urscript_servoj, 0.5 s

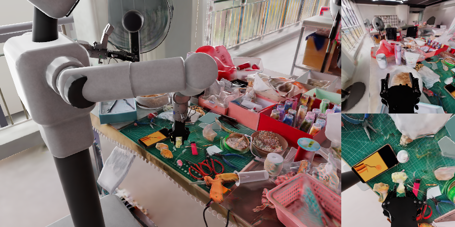R joints 100 37 -129 -99 88 50 3, 391 -150 34, 5 9 -99, 87 -49 -1, 26. L joints 6 12 -30 -127 -1 47 -46, 469 331 265, 93 -26 -26, -28 -96 -2, 70. Camera -171 -846 713, 51 69 -51, 80 -60 0
servoj([1.7403, 0.6392, -2.2565, -1.7364, 1.5272, 0.8661, 0.0604]) # right
rq_move(161) # right
servoj([0.1089, 0.2114, -0.5289, -2.2243, -0.0220, 0.8248, -0.8002]) # left
rq_move(0) # left

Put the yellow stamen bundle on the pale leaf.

servoj([1.7184, 0.6309, -2.2601, -1.7240, 1.5184, 0.8500, 0.0528]) # right
rq_move(255) # right
